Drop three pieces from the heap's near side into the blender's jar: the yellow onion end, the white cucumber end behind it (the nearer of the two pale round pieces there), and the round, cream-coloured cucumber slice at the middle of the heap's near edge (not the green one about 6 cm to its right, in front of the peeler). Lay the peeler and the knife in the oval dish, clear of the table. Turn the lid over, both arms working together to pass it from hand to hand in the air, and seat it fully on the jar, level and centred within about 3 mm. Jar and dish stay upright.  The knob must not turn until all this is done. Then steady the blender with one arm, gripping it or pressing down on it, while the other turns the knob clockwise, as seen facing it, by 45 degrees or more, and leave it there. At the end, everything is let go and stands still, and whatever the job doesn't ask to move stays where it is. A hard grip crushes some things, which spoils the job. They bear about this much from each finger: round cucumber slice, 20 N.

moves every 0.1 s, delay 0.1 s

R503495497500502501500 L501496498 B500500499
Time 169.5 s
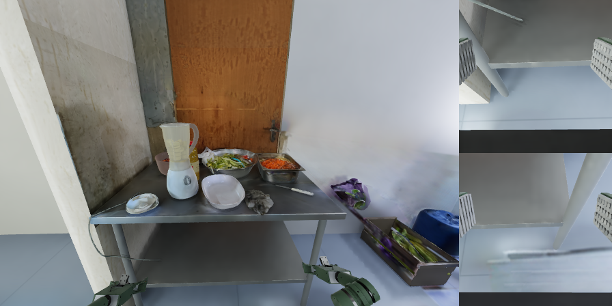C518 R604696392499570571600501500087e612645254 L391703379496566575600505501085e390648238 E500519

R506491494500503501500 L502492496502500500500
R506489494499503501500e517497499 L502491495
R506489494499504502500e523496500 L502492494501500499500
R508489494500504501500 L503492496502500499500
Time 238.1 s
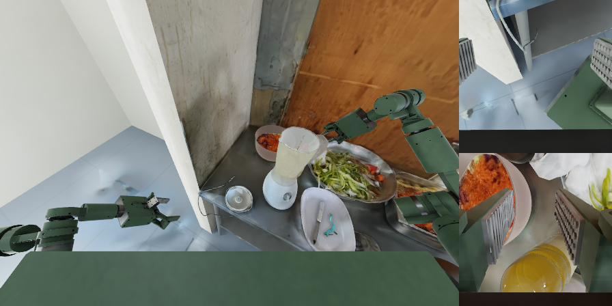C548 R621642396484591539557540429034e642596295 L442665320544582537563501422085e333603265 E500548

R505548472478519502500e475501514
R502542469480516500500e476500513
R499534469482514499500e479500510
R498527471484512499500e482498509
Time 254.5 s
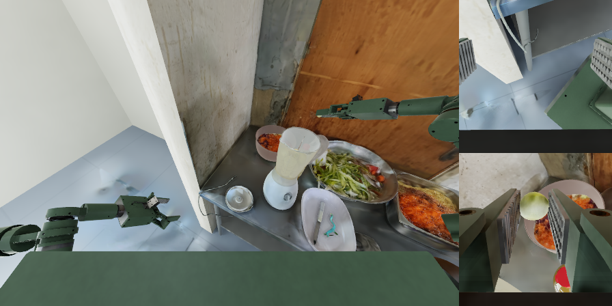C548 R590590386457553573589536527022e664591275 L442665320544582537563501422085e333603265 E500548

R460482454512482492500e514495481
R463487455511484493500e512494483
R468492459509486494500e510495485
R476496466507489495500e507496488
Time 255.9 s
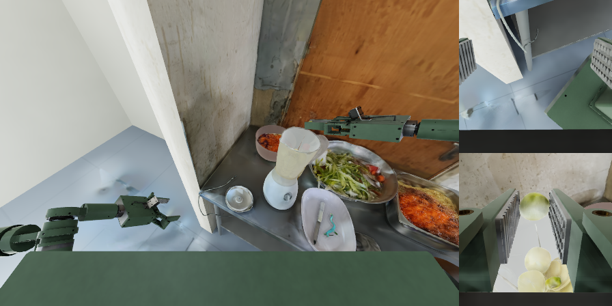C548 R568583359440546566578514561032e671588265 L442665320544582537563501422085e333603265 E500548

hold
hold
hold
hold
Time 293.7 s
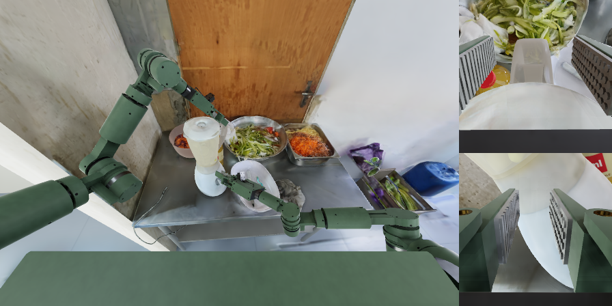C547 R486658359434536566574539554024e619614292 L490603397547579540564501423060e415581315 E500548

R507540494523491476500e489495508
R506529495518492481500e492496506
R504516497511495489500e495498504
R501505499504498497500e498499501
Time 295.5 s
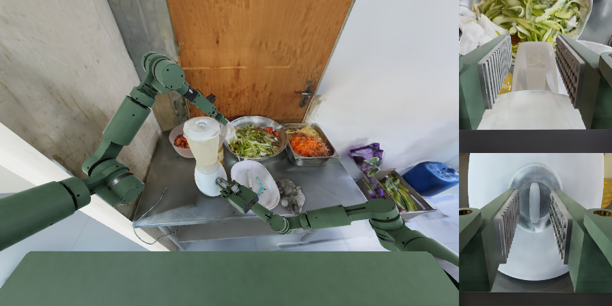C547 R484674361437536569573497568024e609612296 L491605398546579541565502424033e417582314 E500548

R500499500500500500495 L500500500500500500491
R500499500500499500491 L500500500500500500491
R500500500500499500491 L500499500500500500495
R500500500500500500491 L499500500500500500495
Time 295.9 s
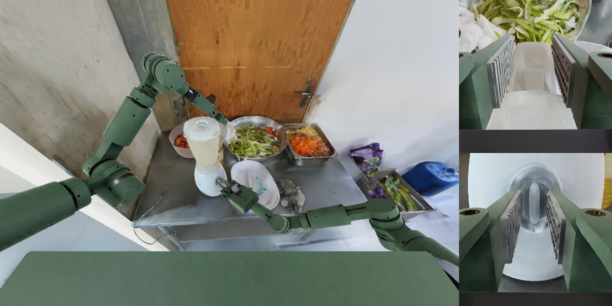C547 R484674361436536568572497569019e609612296 L491605398546579541565501424029e417582314 E500548

R500499500500500500495 L500500500500500500495
R500500500500500500495 L500500500500500500505
R500500500491505511495
R500499500481511522505
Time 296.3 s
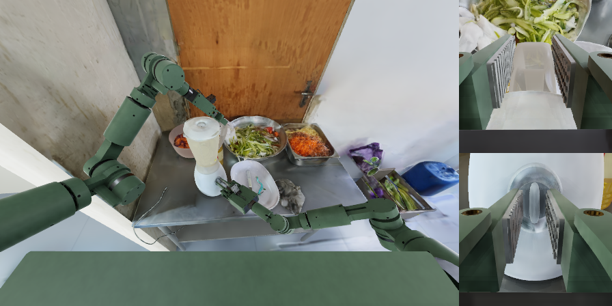C547 R484674361436535569575507566018e609614295 L491605398546579541565501424029e417582314 E500548

R501500500478512524500
R500500500478511524500
R500500500478512524500
R501500500478512523500
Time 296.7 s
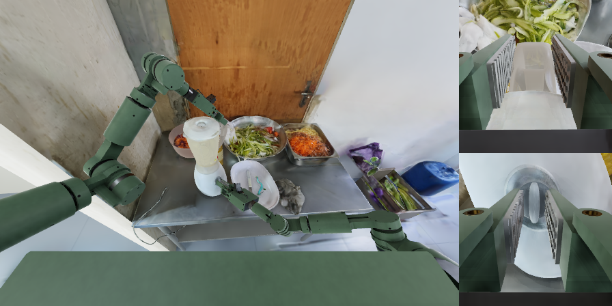C547 R484673361436534569573554541017e611619288 L491605398546579541565501424029e417582314 E500548

R500500500478511523500
R500500500478512524500
R501500500488507513514 Le505500498
R500500500498501502514 Le505500498
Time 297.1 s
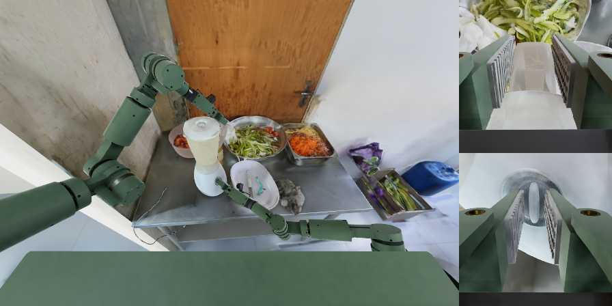C547 R484673362436534569557581512018e611624283 L491605398546579541565501424029e417582314 E500548

R500499500500499500512
hold
hold
hold
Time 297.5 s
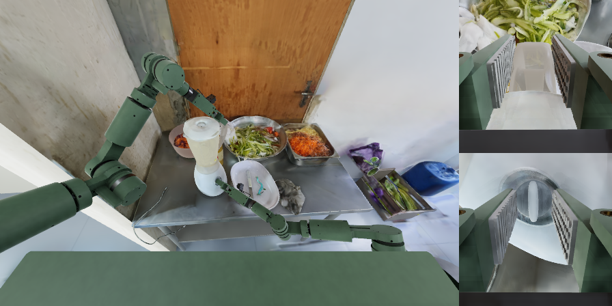C547 R485673362436535568557581513028e611624282 L491605398546579541565501424029e418583313 E500548

hold
R504497496 L500499500500500500524
R507496492 L500499500500500500524
R507497492e509503493 L500500500500500500519
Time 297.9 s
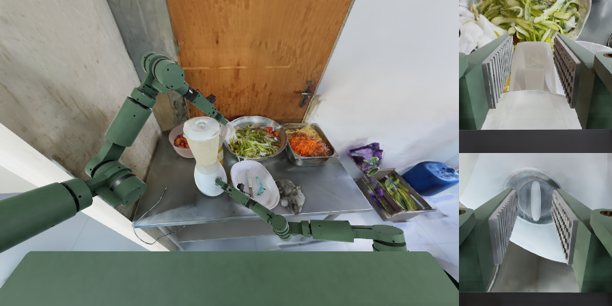C547 R486672360435534568557581513028e613624282 L491605398546579541565501424047e418583313 E500548

R507497493 L500500500500500500505
R505497495500501500507 L499496499500500500505
R503497497500500500507 L498492498500500500505
R502497497500500500506 L498492498
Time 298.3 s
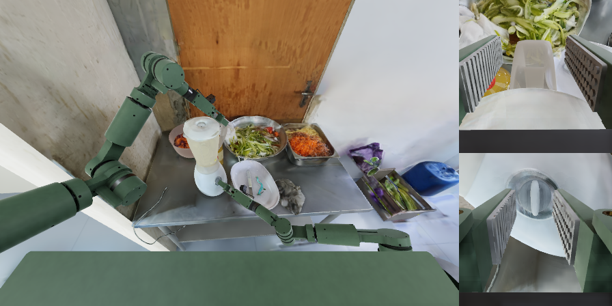C547 R488671358436534568557581512033e615625280 L490604397546579541565501424052e418582313 E500548

R502497498 L497493498
R501497498 L497493498
R502497499 L498494499
R502498498 L499495499
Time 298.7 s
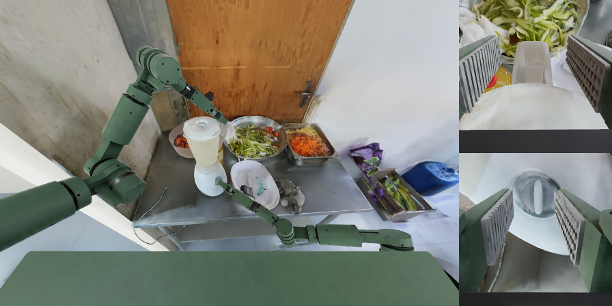C547 R489670357436534569557581512034e616625280 L489601397546579541565501424053e418581314 E500548

R501498498 L498495498
R501498499 L498495499
R501498499 L499496499e505499498
L499497499e506500498
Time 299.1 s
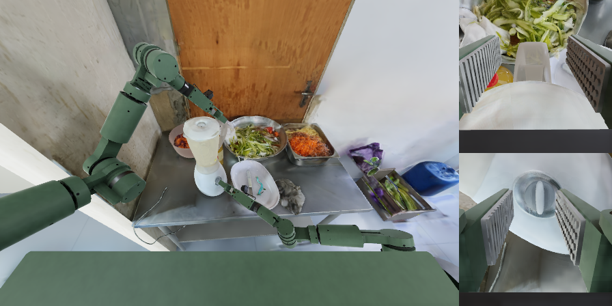C547 R489669356436534569557581512034e617625280 L488599396546579541565501424053e418581314 E500548

R501499499 L500497499
R501499499 L499497499
R501499499 L499497499
L499497499
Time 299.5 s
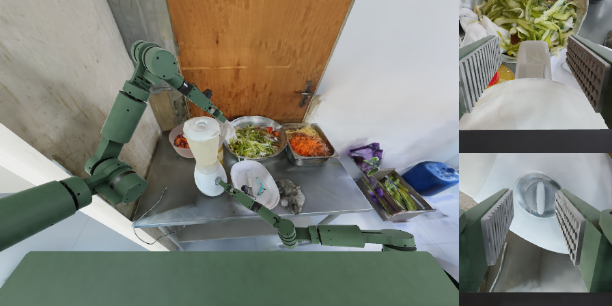C547 R489668356436534569557581512034e618624279 L488599396546579541565501424053e419580314 E500548

R501499499 L499497499
L499497500
R500499499 L499497500
R500499499 L499497499
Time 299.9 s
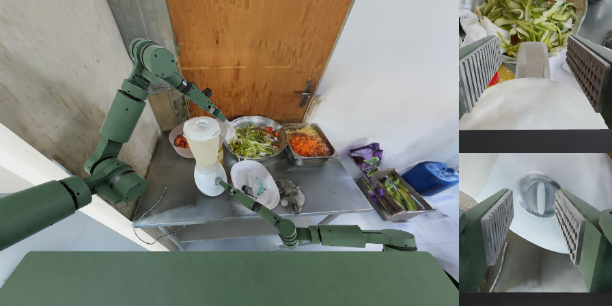C547 R490668356436534569557581512034e618624279 L488598395546579541565501424053e419580314 E500548

R501499499 L499498499
R501499499 L500498500
R501499499 L499497500
R501499499 L499497499
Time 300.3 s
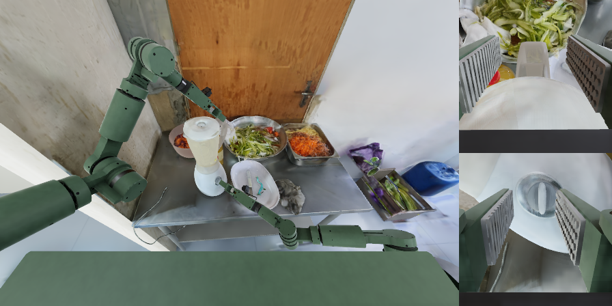C547 R490667356436534569557581512034e618624279 L488597395546579541565501424053e419580314 E500548

hold
hold
hold
hold
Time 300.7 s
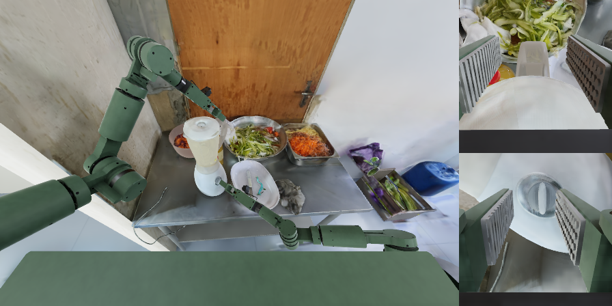C547 R490667356436534569557581512034e619624279 L488596395546579541565501424053e419579314 E500548

hold
hold
hold
hold
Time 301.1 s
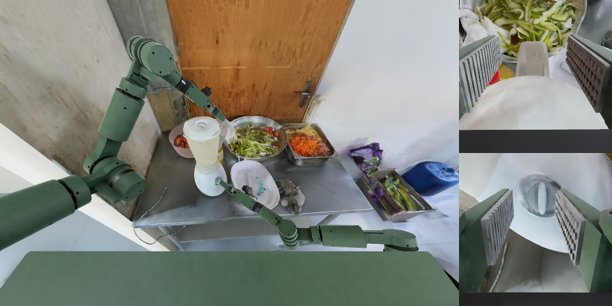C547 R490667356436534569557581512034e619624279 L488596395546579541565501424053e419579314 E500548

hold
hold
hold
hold
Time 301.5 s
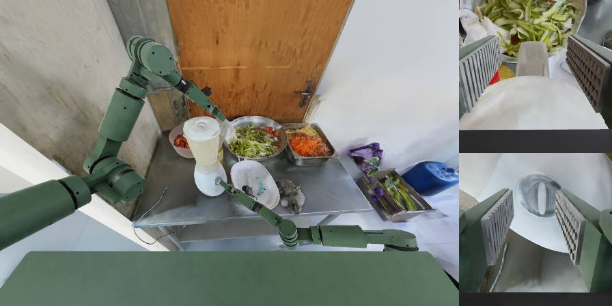C547 R490667356436534569557581512034e619624279 L488596395546579541565501424053e419579314 E500548

hold
hold
hold
hold
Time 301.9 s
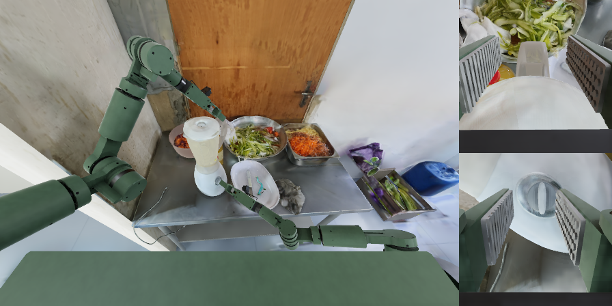C547 R490667356436534569557581512034e619624279 L488596395546579541565501424053e419579314 E500548

done
